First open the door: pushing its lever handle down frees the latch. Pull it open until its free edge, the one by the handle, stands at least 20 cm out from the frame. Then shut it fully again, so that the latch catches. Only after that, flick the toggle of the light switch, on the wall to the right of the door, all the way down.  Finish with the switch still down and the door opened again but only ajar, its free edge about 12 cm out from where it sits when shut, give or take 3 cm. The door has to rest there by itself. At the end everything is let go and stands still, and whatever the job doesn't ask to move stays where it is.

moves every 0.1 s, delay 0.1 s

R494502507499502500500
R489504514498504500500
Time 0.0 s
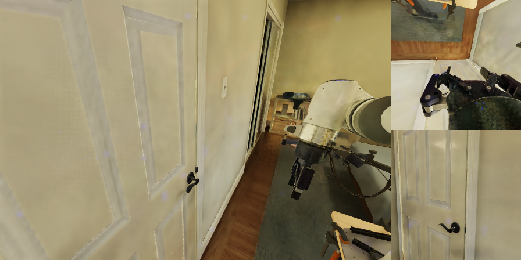C524 R578599351476596483458474413087e706519323

R477508529496509501500
R466510541494513501500
R454513554491517500500
R445516562490520500500
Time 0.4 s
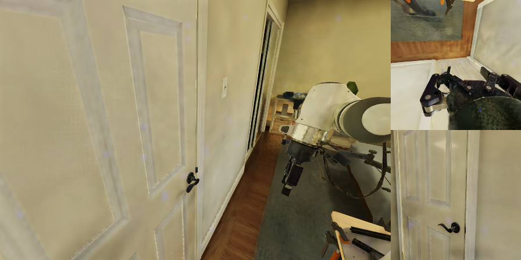C524 R573602360472594482451470418087e698518327

R438518566489522500494
R435520568488524500494
R433520568487525500493
R433520568487526500500
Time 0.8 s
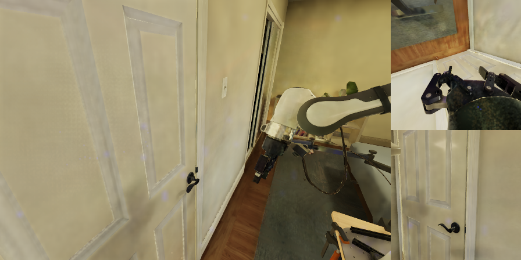C524 R557608379467592479434461436081e680516335

R432520567486528500500
R432520566486530501500
R433520563485531501495
R434521560485531501495
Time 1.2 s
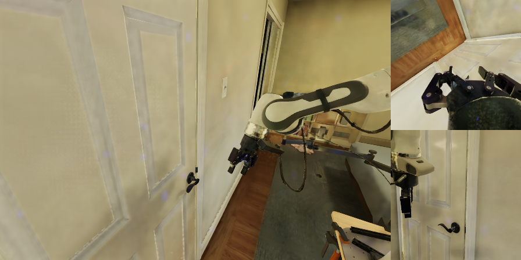C524 R540614397460589477419454463078e660520346

R438520554485532502493
R441519550485532502500
R446517542484532502495
R450515537484532502500
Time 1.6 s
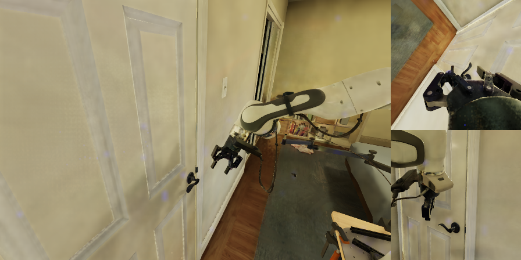C524 R525621411451585478414450498070e646528354

R456513530485530502500
R462511525487528502500
R470508518489523502500
R475505512491520502500
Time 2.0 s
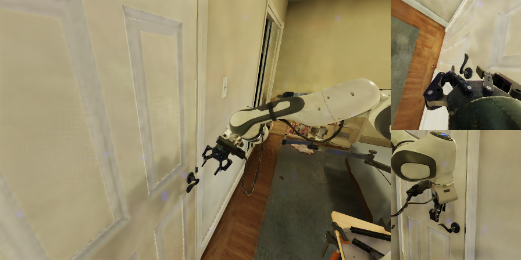C524 R516627418445582482418451528068e638534358

R480501507493515502500
R483499504494511502500
R487497503496507502500
R490497503498505501500
